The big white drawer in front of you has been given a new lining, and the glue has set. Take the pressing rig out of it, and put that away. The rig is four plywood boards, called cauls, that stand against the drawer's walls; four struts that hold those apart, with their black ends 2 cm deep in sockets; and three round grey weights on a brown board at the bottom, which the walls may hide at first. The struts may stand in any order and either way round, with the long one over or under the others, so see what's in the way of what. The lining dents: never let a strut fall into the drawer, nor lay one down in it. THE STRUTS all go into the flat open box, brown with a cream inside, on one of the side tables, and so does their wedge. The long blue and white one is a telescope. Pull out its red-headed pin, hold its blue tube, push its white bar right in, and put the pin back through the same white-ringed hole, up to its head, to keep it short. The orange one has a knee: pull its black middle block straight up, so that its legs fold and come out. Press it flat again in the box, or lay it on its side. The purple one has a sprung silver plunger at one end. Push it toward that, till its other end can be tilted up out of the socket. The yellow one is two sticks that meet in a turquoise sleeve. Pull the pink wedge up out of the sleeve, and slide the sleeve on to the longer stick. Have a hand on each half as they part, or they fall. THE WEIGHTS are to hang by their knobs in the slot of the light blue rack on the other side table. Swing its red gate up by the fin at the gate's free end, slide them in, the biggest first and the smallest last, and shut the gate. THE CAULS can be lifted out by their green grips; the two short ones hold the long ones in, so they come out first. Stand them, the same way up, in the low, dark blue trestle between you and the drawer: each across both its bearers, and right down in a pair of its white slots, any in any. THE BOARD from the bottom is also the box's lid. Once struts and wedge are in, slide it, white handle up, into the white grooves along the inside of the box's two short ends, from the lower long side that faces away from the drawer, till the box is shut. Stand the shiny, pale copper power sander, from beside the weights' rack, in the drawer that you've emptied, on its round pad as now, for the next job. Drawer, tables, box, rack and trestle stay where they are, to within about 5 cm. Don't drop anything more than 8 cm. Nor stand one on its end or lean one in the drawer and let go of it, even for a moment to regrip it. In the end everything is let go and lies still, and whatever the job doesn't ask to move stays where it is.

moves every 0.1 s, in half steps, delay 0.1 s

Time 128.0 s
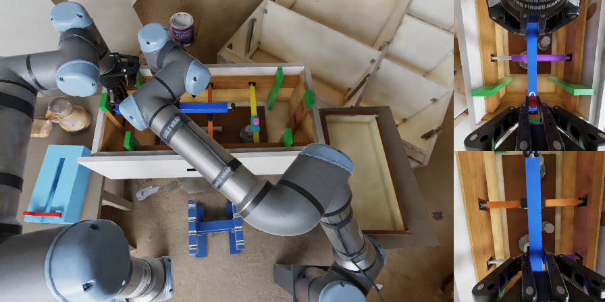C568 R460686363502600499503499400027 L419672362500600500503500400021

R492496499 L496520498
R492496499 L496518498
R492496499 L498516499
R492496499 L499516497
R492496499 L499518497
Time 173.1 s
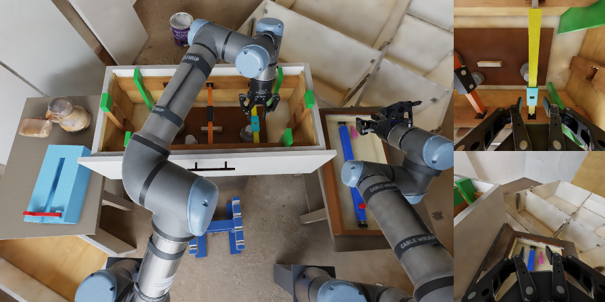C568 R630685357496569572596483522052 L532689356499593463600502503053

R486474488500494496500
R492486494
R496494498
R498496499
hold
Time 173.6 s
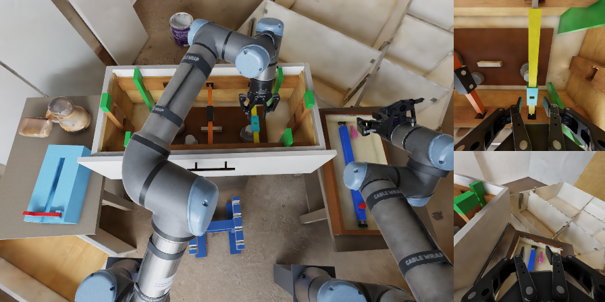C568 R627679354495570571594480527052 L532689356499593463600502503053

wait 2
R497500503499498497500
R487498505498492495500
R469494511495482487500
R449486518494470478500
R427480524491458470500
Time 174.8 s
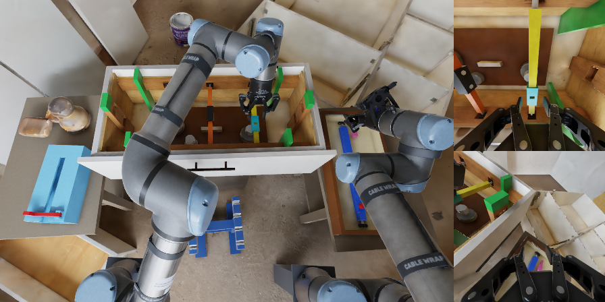C568 R611674358490577563574463557052 L532690356499593463600502503053

R338444498487398438500
R335440486487394436500
R335436475487390438500
R340432464488388439500
R348432454490390442500
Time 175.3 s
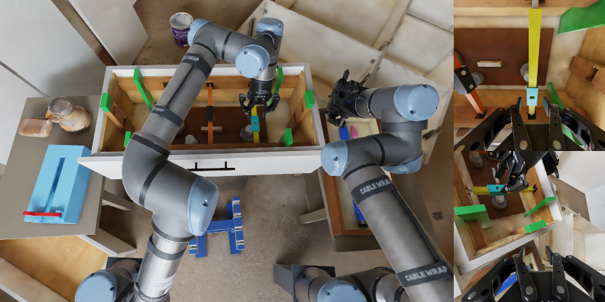C568 R587666358486585551521453586052 L532690356499593463600502503053

R358432446491392444500
R371434440491398449500
R386438440493404454500
R403442441493414460500
R421450446494426467500
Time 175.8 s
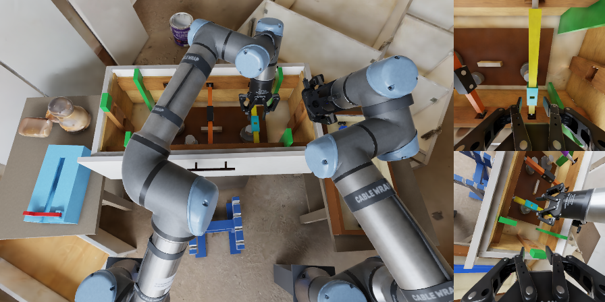C568 R566656350486592538460460582052 L532689356499593463600502503053

R437458454495440474500
R455470466497456481500
R472480478498472488500
R484488487499484493500
R492494494500492496500
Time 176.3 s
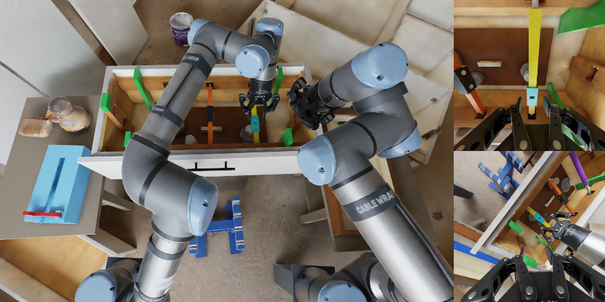C568 R557651344488594532434468568052 L532689356499593463600502503053

R496496498
hold
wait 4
R494510500501496498500
R478536502499482493500
R454572502497462486500
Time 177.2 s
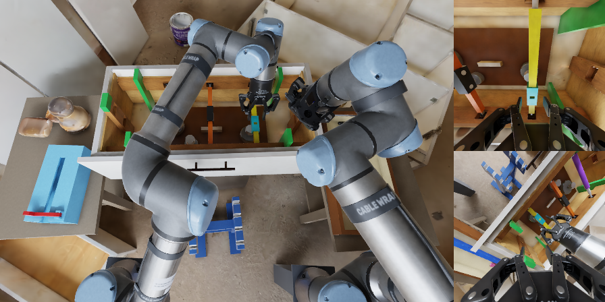C568 R556650343489594532430470565052 L532689356499593463600502503053

R428612501495440476500
R409646495493422469500
R395672487492408462500
R393682477492400462500
R399678471492402462500
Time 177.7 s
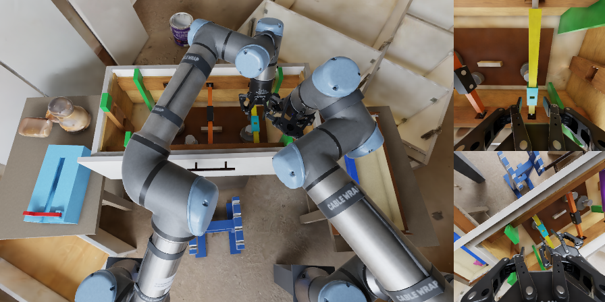C568 R545666343492596526411481540052 L532689356499593463600502503053

R413658469492412466500
R436624471493432475500
R459582479496454483500
R476550486498474490500
R488528493498486495500
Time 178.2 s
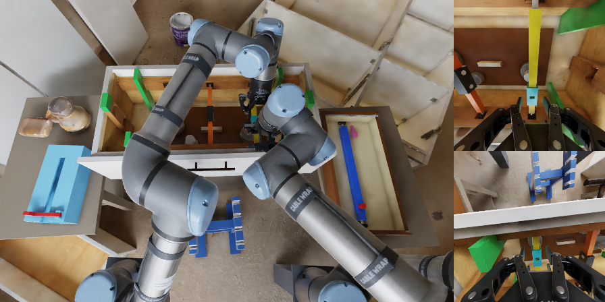C568 R533687339497598520400497501052 L532689356499593463600502503053

R495514496499494497500
R499508497
R501506498
hold
hold
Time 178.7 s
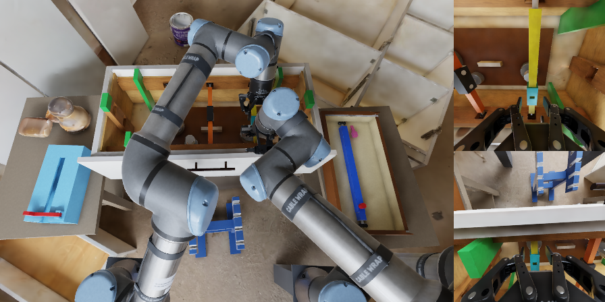C568 R532690338498598520400499497052 L532689356499593463600502503053

hold
hold
hold
hold
R499508502500500500486 L502512496500500500494
R498520504500500500486 L501522492500500500494
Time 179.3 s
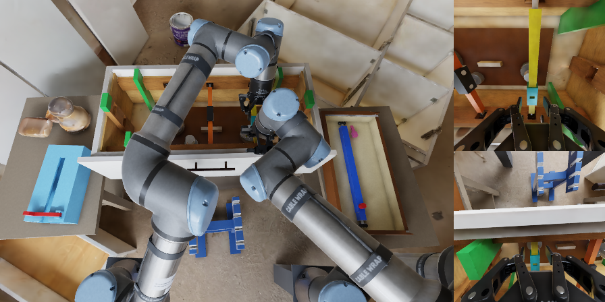C568 R532690338498598520400499497052 L532689356499593463600502503053

R500526506500502500486 L501530487500500500494
R500534506 L502536484
R499538508 L501540481
R501538507 L501540481
R501530507500502500462 L502532486500502500460
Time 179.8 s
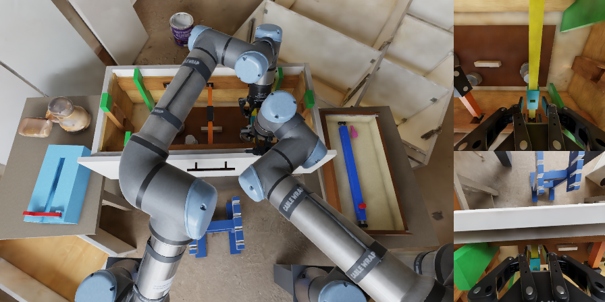C568 R532694339498598520400499497038 L531693355499593463600502503046

R500520504500500500462 L503522488500502500460
R501510503500500500462 L503512493500502500460
R502506501 L502506494
R502502501500500500477 L502502496500500500467
R502502501500500500482 L501502498500500500472
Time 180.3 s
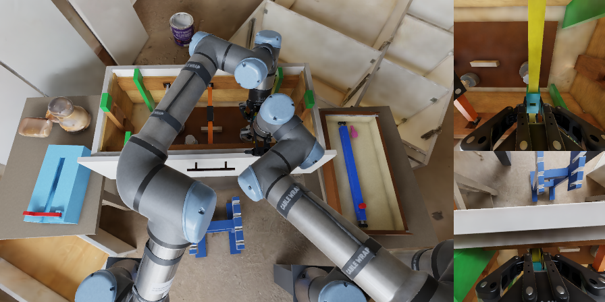C568 R532697340498598520400498497018 L531697353499593463600502502028

R502502501500500500482 L503502499498500499472
R502502501500500500482 L503502499498500499472
L501500498
L501500498
L501502498
L501502498
L501502507
L500502515
L502502522
L501502529
L500502532
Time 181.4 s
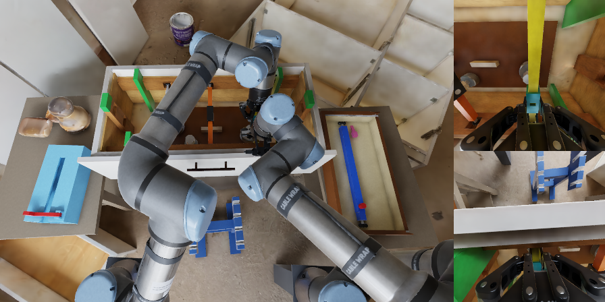C568 R532697340498598520400498497018 L532697354499593462600502502028

L498502532
L498502525
L498502525
L497502523
L498502521
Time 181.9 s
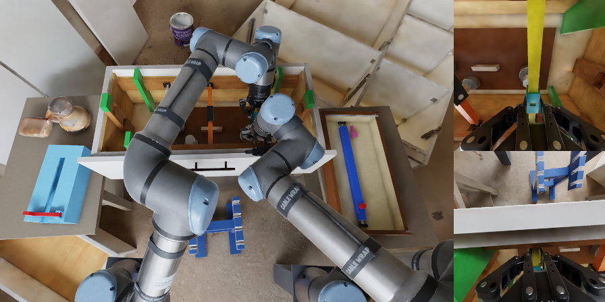C568 R532697340498598520400498497018 L532697358499593462600502502028

L498502521
L499502519
L497502518
L498502516
L498502516
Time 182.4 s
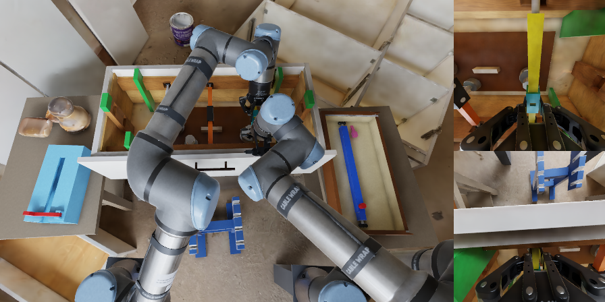C568 R532697340498598520400498497018 L532697360499593462600502502028

L498502514
L498502514
L496502514
L496502514
L497502512
